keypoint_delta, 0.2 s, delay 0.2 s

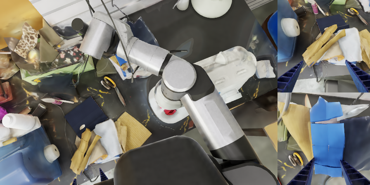R -77 818 334, 9 95 29, 87 -22 45, 60. L -200 862 -171, -29 63 72, 93 0 37, 103. Camera 974, 0 98 18, 100 0 0

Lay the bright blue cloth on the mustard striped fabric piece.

R500492500535492518465509482 L500500500504500502496500498
